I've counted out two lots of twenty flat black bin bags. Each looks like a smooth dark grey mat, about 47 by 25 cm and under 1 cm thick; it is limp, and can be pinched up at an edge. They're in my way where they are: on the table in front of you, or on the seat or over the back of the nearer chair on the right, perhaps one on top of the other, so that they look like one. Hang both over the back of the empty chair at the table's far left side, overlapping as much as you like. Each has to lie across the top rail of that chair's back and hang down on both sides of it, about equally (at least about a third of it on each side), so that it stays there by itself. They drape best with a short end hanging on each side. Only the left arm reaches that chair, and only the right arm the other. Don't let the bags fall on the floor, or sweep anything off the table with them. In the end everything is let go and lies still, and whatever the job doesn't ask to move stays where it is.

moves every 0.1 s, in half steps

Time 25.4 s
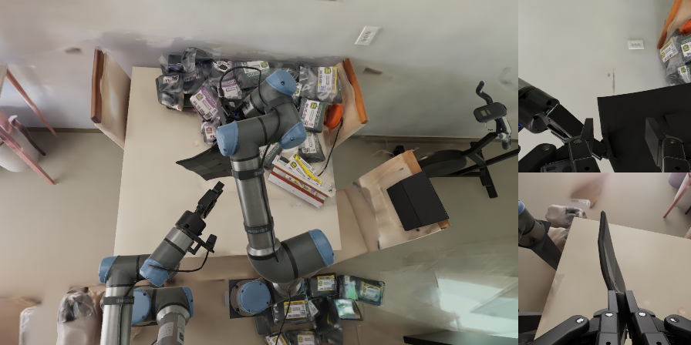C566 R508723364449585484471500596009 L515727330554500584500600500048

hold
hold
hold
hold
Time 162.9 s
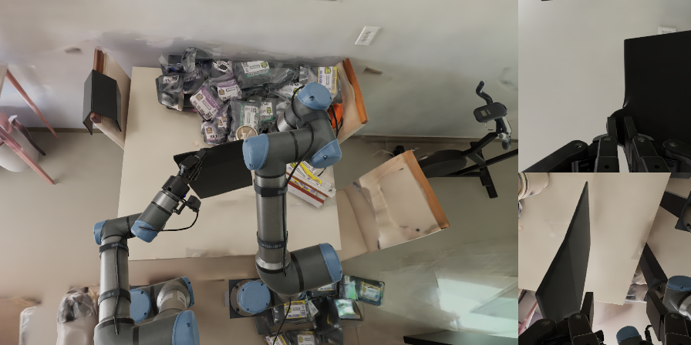C566 R544719352476597492529499404048 L499733362552483584521598506009

L459494532490492498491
L438494545486486499491
L418490554484482499491
L402490556480478501491
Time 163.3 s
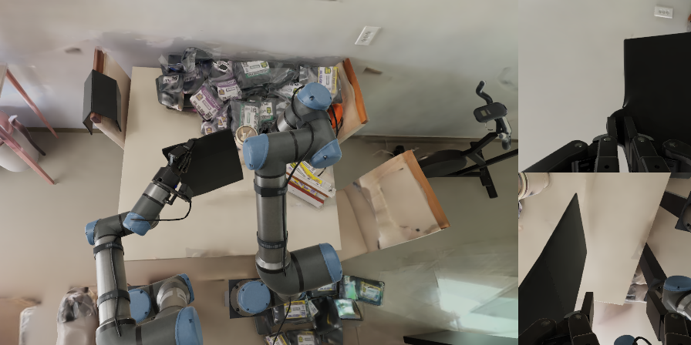C566 R544719352476597492529499404048 L487732370544491589521598499009

L386488557476476499491
L376488552476474499491
L370490544474474497491
L369492534474474497491
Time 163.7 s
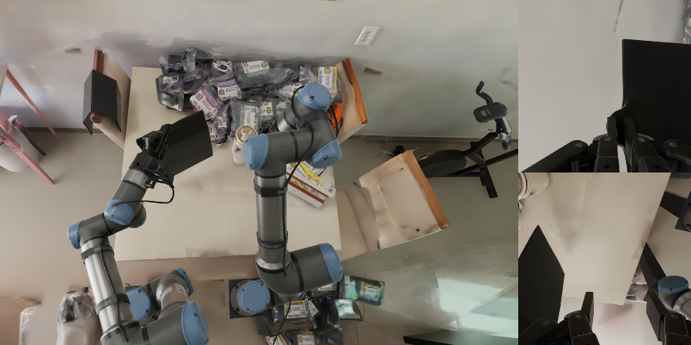C566 R544719352476597492529499404048 L464730379529506596523596487009

L371494522474476495491
L378496512476476495491
L386496501476478493491
L400496495478480493491
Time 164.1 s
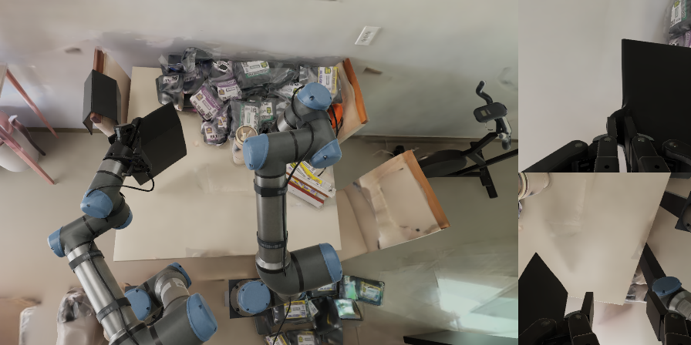C566 R544719352476597492529499404048 L442729381515521597530592475009

L413498488482484495491
L433498487486486495491
L449500488488490497491
L470498491492494496491
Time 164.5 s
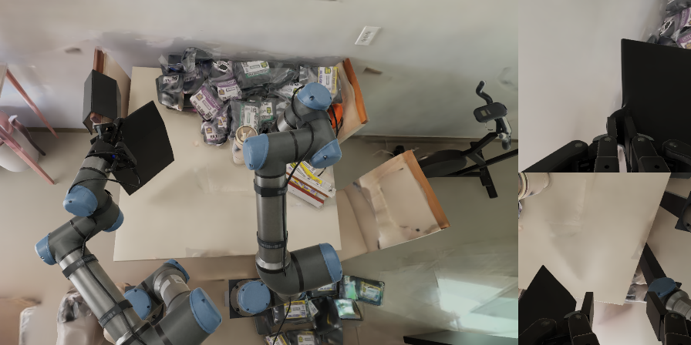C566 R544719352476597492529499404048 L430729379508530595535589470009

L488500497
L498498498
hold
hold
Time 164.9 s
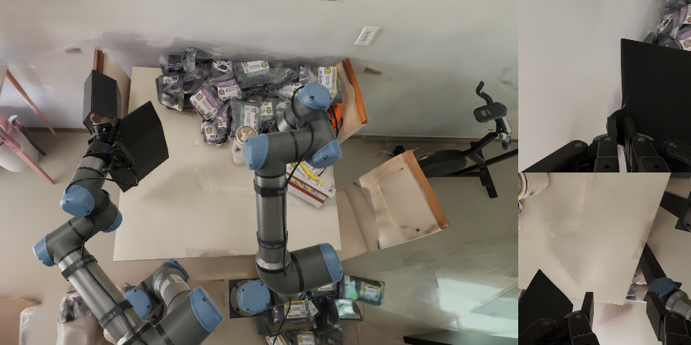C566 R544719352476597492529499404048 L429729379508530595536588469009

hold
hold
L496498506500498500491
L481492523498494496491
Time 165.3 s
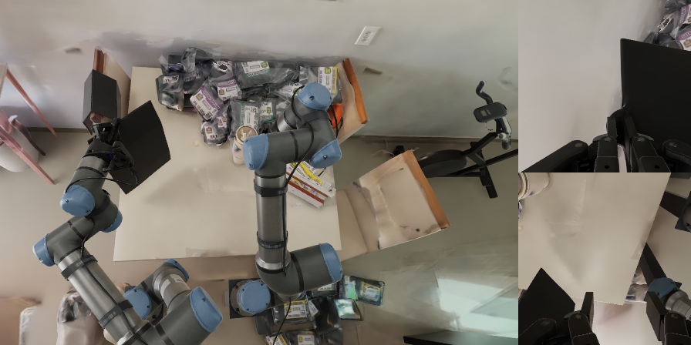C566 R544719352476597492529499404048 L429729379507531595536588469009

L460484548494488490491
L437478575489482484491
L424480600487476481491
L413484622485472477491
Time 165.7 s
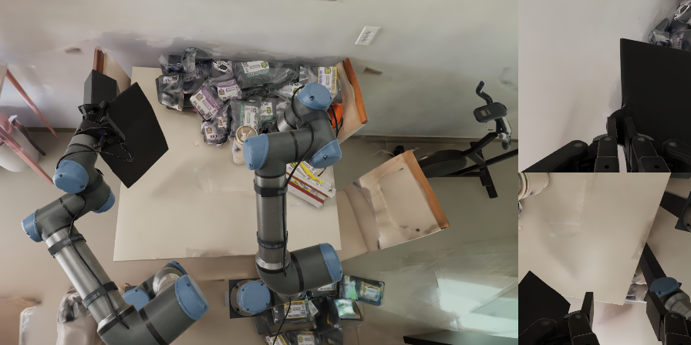C566 R544719352476597492529499404048 L417725394499536593548582469009

L410492640485468475491
L411502656485464475491
L420516668487460477491
L432530673489460476491
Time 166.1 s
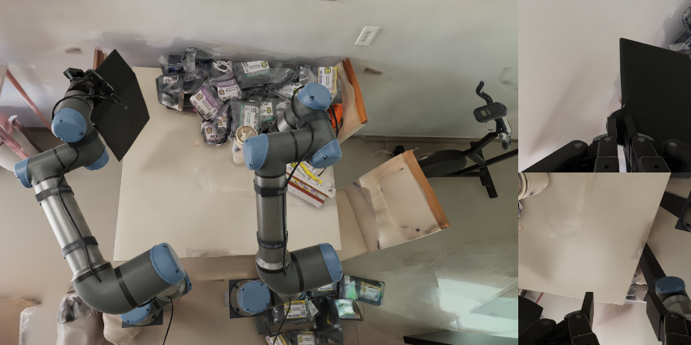C566 R544719352476597492529499404048 L402725422484546588567570476009

L446544673491460478491
L461556664493460480491
L477562651495462484491
L492566634497464488491
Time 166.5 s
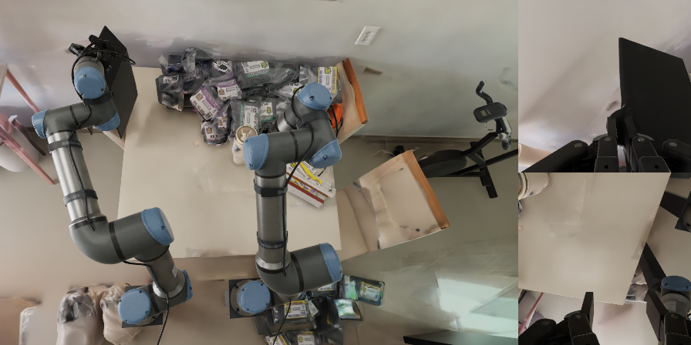C566 R544719352476597492529499404048 L395734452468551580579561492009

L503564614500468490491
L508558590502474492491
L509546566502480494491
L506532540500488496491
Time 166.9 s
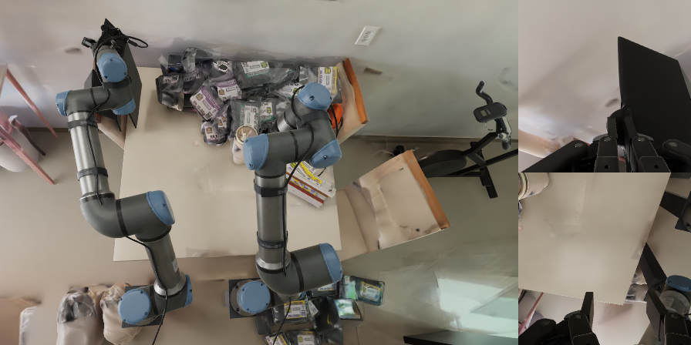C566 R544719352476597492529499404048 L396743467458552574582558505009

L505518518
L500508504
L500504502
hold
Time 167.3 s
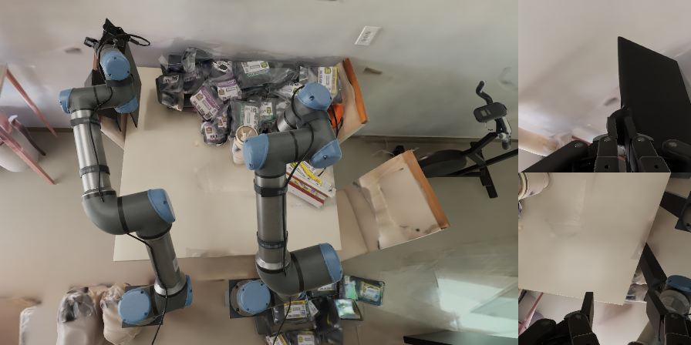C566 R544719352476597492529499404048 L396744469458553574582557506009

hold
L500504500
hold
hold
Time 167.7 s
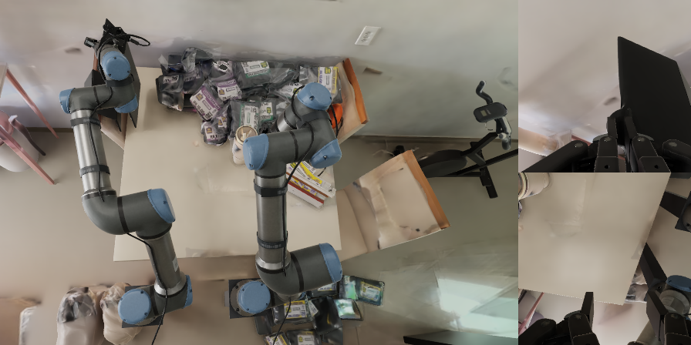C566 R544719352476597492529499404048 L396745469458553573582557506009

hold
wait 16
L482510505
L431542515498502492491
L361586524497502482491
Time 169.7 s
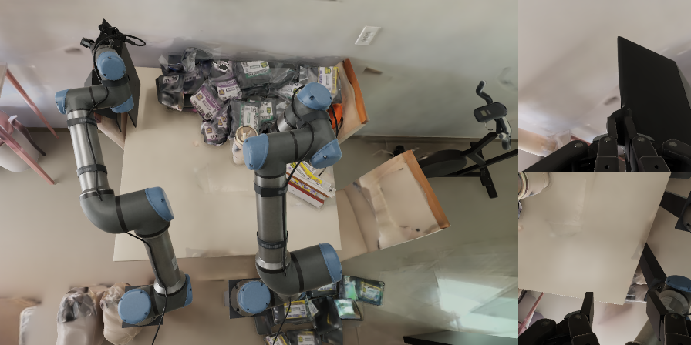C566 R544719352476597492529499404048 L389749470460554574584555505009

L293624523497502470491
L254646507498500464491
L231654484500500460491
L329604482499500474491
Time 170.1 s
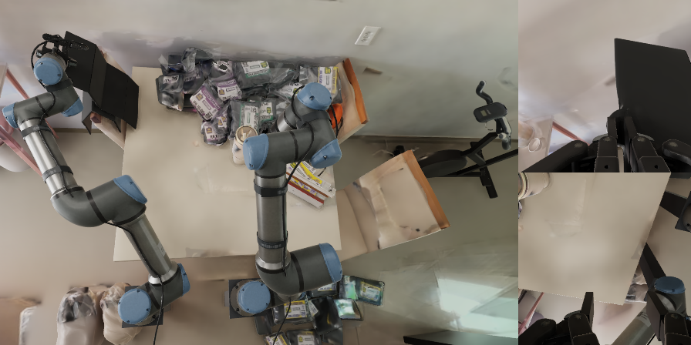C566 R544719352476597492529499404048 L346772471473562574593536505009

L334594467501498474491
L336594455505498474491
L303606439507496470491
L378566453505498480491
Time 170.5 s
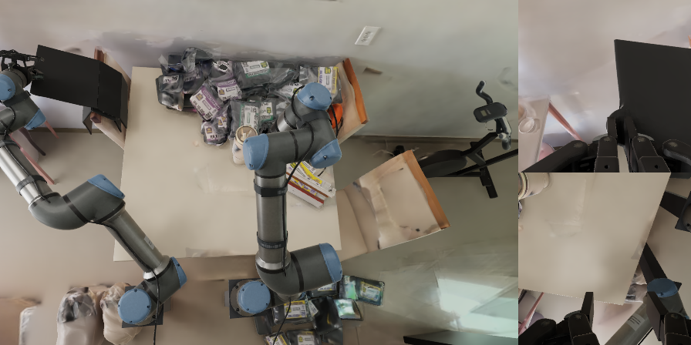C566 R544719352476597492529499404048 L317788463482563575598520507010

L443530477502500490491
L486512493
L496506498
L496506498
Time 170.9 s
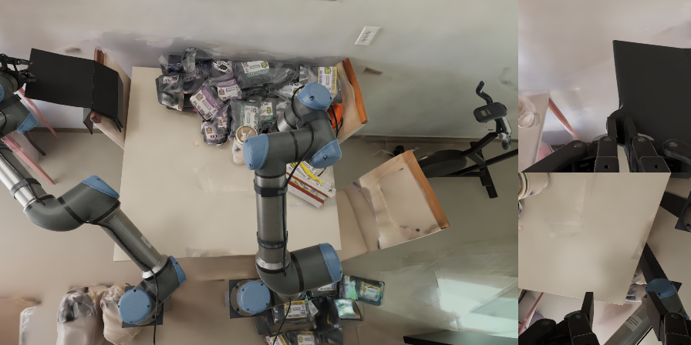C566 R544719352476597492529499404048 L313790461484563576598517507010

L496504498
L496504498
L496504498
L498504500
L498506500
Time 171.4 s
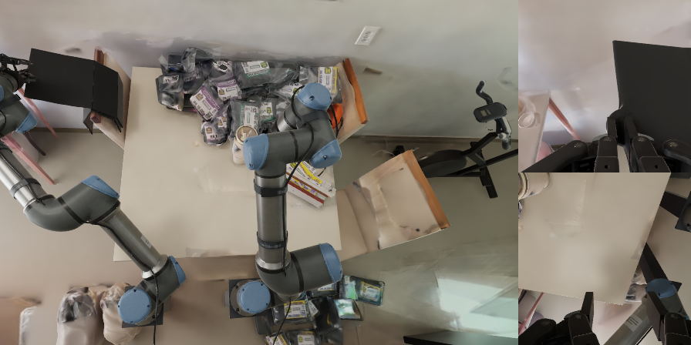C566 R544719352476597492529499404048 L313790461484563576598517507010

L500524502500500494490
L506570510501500478490
L517636519504502456490
L529690521507504434490
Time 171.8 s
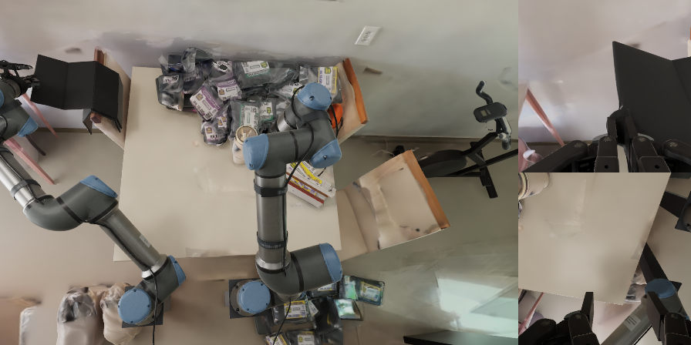C566 R544719352476597492529499404048 L315805463496564577600499506010

L539716514506502420490
L546718504506500412490
L550704494504500412490
L545674484502500418490
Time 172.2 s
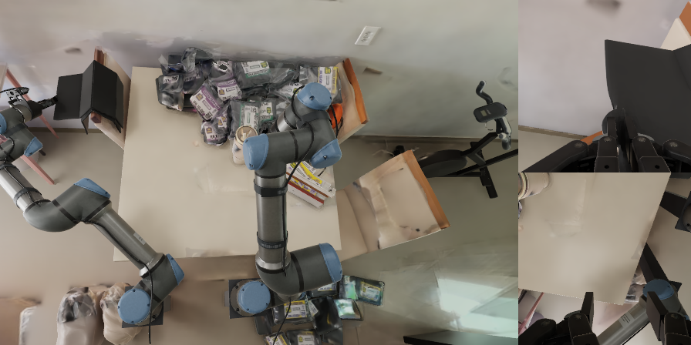C566 R544719352476597492529499404048 L323842463529554579585448505010

L537634480501498434490
L523586485500498456490
L512540491499498480490
L504514498
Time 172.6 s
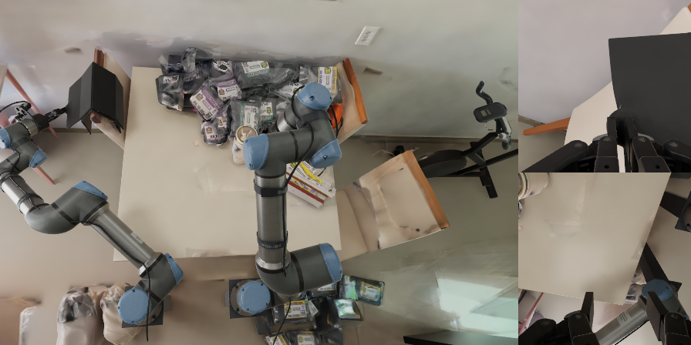C566 R544719352476597492529499404048 L327856461540545580569428505010

L502506498
hold
hold
hold
hold
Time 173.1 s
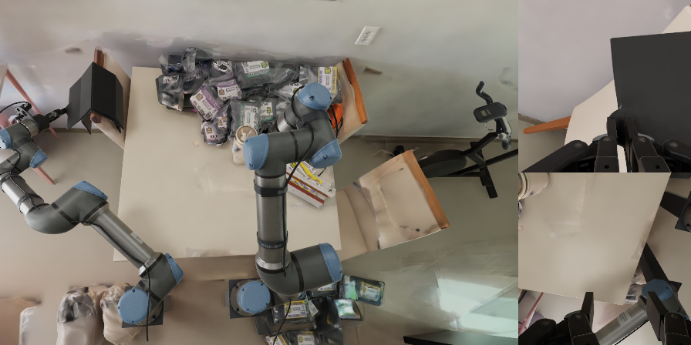C566 R544719352476597492529499404048 L327857461540545580569428506010

L500498500500502500539
L500500500500502500539
L500498502500500500539
L500506500500500500529
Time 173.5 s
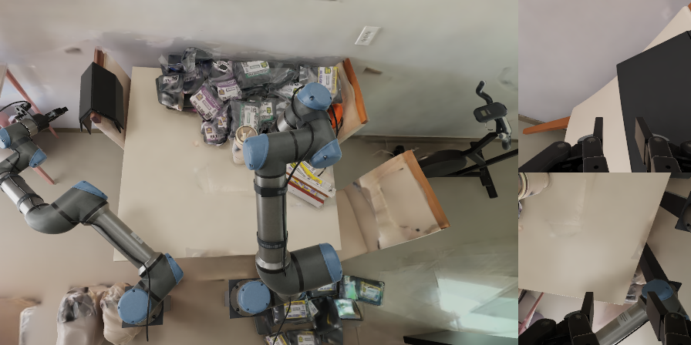C566 R544719352476597492529499404048 L327856461541545580569428505036

L500506500500500500517
L500504500500500500506
hold
hold
